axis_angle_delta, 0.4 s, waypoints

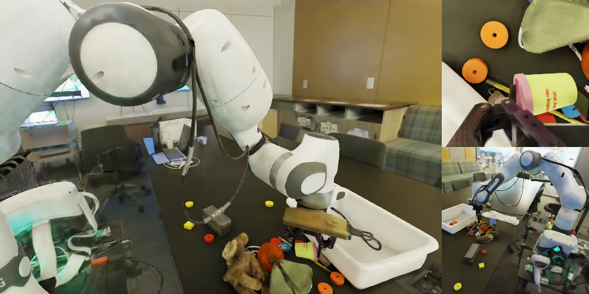R 673 -63 70, -1 6 -100, -65 76 5, 61. Camera 262 -432 552, 39 87 -30, 91 -42 -6

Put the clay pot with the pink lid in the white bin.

position: 5.7 -0.7 10.2; rotation: -0.05 -0.40 -0.92 18.6; gripper: 2.1
